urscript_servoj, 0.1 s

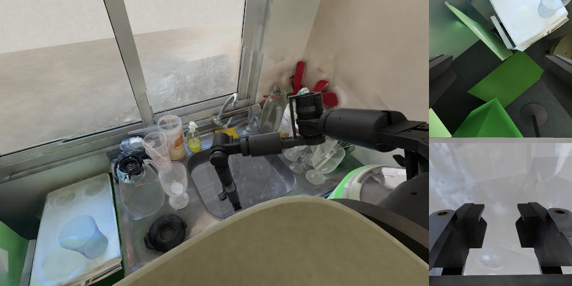R joints -36 72 5 -66 55 85 -23, 423 -343 -96, -7 -24 -97, 97 -26 0, 25. L joints -166 -55 127 -119 -82 131 -28, 458 426 409, 28 -1 -96, -64 -75 -18, 78. Torso joints 283. Base. Head -32 46. Camera 107 -31 730, 59 -37 -72, -53 -85 1
servoj([-0.6238, 1.2501, 0.0957, -1.1535, 0.9592, 1.4759, -0.4009]) # right
rq_move(173) # right
servoj([-2.8937, -0.9621, 2.2153, -2.0844, -1.4315, 2.2782, -0.4945]) # left
rq_move(0) # left
set_torso([0.283])
set_base([0.000, 0.000, 0.0000])
set_head([-0.5510, 0.7991])

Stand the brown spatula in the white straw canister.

servoj([-0.6214, 1.2487, 0.0961, -1.1568, 0.9606, 1.4783, -0.4000]) # right
rq_move(226) # right
set_base([0.000, 0.000, -0.0002])
